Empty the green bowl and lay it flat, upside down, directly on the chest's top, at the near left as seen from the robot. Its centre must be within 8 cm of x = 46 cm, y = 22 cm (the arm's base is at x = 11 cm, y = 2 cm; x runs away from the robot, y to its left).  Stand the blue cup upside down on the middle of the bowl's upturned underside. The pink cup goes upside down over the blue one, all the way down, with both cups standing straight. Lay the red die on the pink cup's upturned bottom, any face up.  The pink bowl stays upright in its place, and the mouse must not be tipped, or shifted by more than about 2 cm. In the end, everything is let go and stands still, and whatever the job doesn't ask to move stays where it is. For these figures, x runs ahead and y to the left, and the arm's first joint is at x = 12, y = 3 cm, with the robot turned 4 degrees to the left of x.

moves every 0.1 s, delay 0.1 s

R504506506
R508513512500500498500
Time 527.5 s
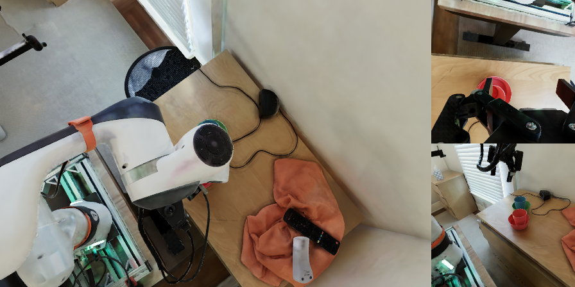C581 R469695260466593490436485575088e389596219

R514522522500499497500
R518529530500499496500
R519534534500500495500
R520535536500501495500
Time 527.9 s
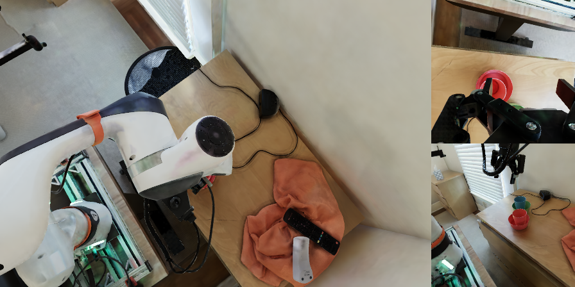C581 R473700265469594489434487574088e393595222

R521535537500501495500
R521534537500501496500
R522533537500502496500
R523533538501502496500
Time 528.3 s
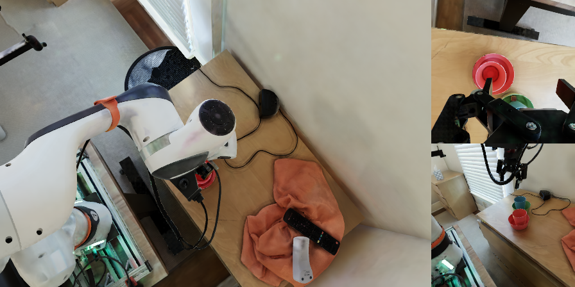C581 R479711274474596488432491573088e401595228

R524533538501502495500
R524533539501502495500
R524533539500502495500
R524533539500501495500
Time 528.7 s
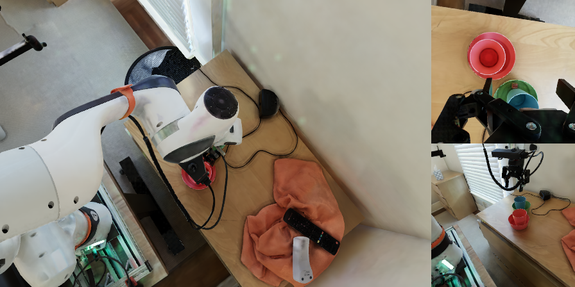C581 R485722285479597488432494573088e411597237

R523532537500501496500
R522529533500501496500
R520524528500502496500
R518520524500502496500
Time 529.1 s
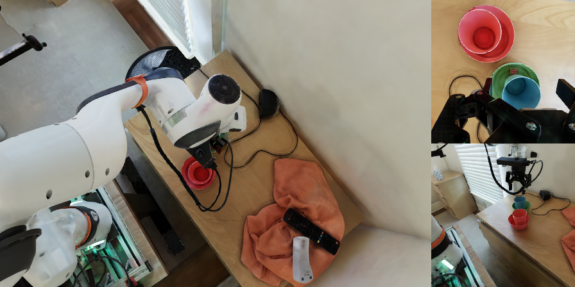C581 R490730293482598488431496572088e418600243

R515515520500501497500
R511510514500501497500
R510508512500501497500
R509507511500501497500
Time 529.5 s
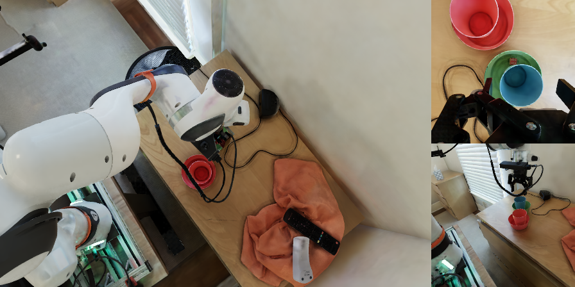C581 R493735297484598488431497572088e422603247

R509506510500501497500
R508506510499501497500
R508507510499501497500
R509507510499501497500
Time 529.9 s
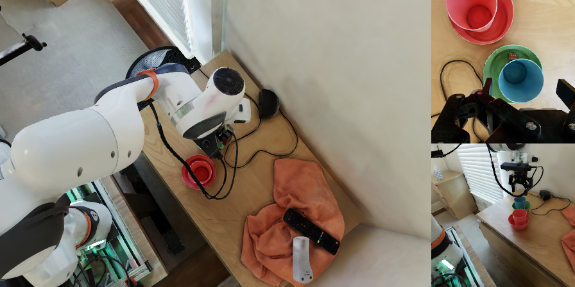C581 R494737300485598488431498572088e424604249

R508506508499501497500
R507503506
R506502504
R505500503
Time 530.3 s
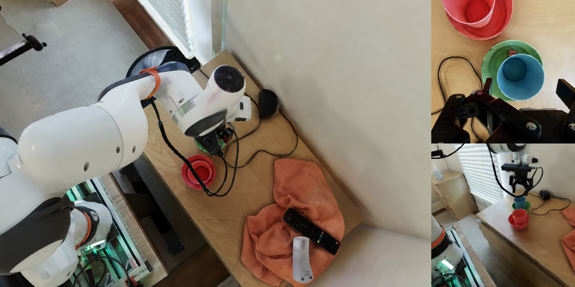C581 R495738301485598488431498572088e425605250

R504500503
R504500502
R503500502
R502500502
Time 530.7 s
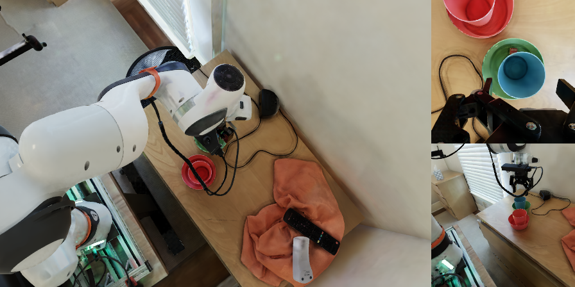C581 R496738302487598488431500573088e426605250

hold
hold
hold
hold
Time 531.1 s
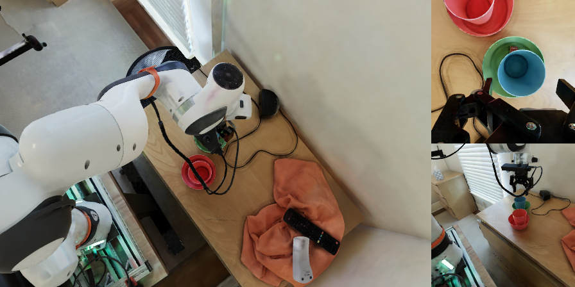C581 R496738302487598488432500573088e426605251

hold
R499508499
R498515498
R496524497
R494531495
R493527495
R493521495
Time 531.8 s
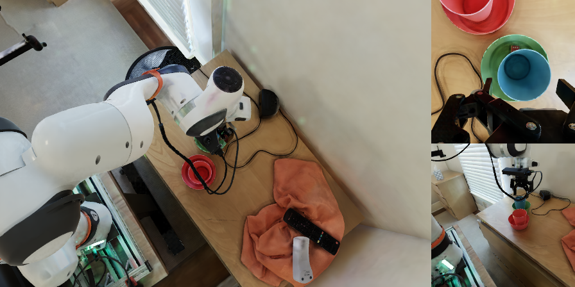C581 R496746302487598487431500573088e428607253

R494511496
R495504496
R495500497
R495499497
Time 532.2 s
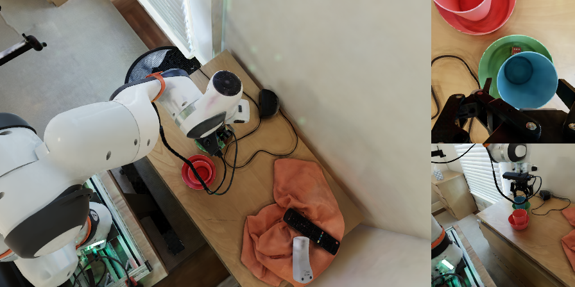C581 R496749302487598487431500573088e430608254

R495499497
R495499496
R495499496501500500460
R496498497501500500460
R497497498501500500460
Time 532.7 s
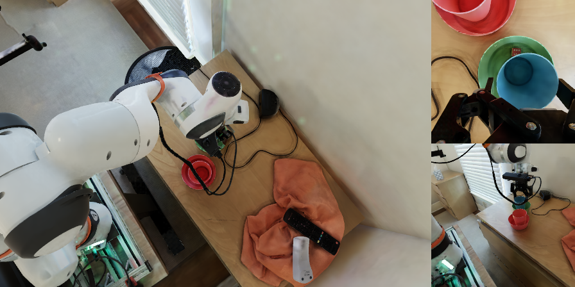C581 R496750301487598487431500573081e430608254

R497496498501500500460
R498497499501500500460
R499498499501500500460
R500490500
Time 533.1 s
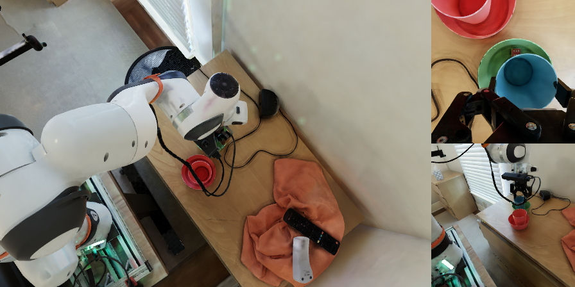C581 R495749301488598488431500573077e429608254

R500483500
R500464500
R498448498
R495438490
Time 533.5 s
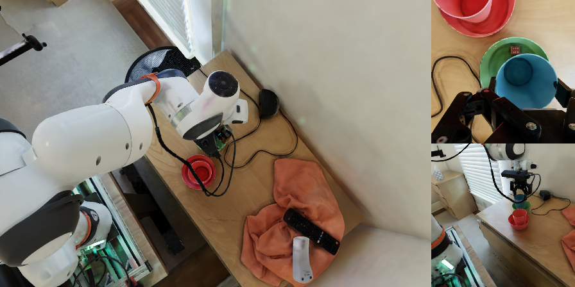C581 R495744301489599489431501573077e426606251

R494433484
R492444472
R491457462
R490473462498499502490
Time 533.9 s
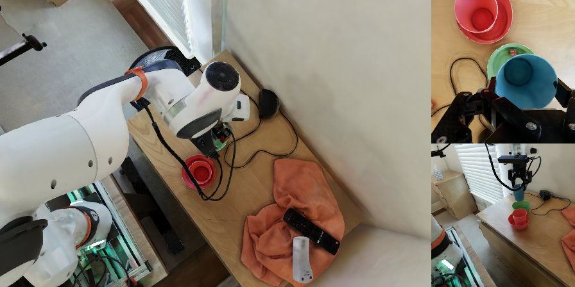C581 R494726298489599490433500574077e418600244

R489487457498498502490
R489495453498497502490
R489499453498497502490
R490499454499497502490
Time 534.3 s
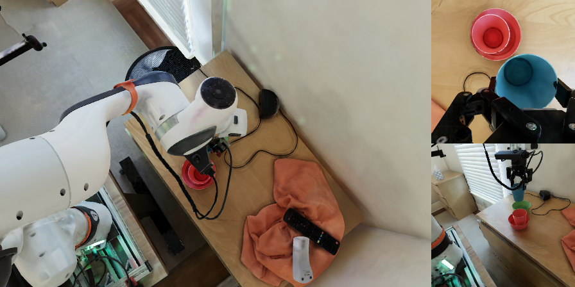C581 R491722287488599489433500574077e411597237

R492498460
R494498466
R496498472
R498498477
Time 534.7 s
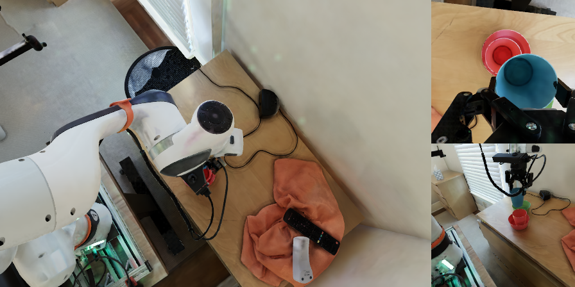C581 R488722275486598489433499574077e406596232

R501498483
R502498486
R504498487
R504499487
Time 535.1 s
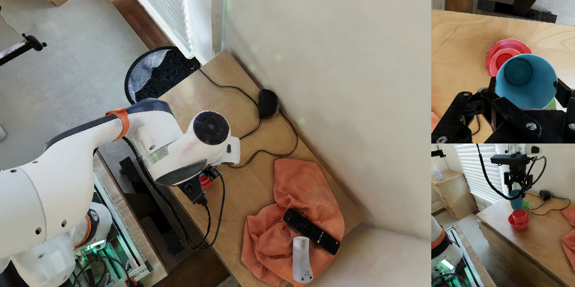C581 R486722271486598489433499574077e404596230

R504499486
R504499486
R505498488
R506497491
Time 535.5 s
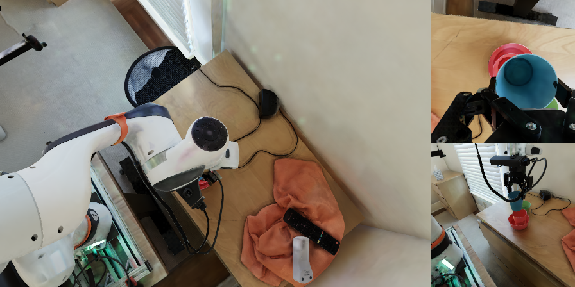C581 R485722268486598489433499574077e402595228

R506497494
R507498495
R507498496
R507498496
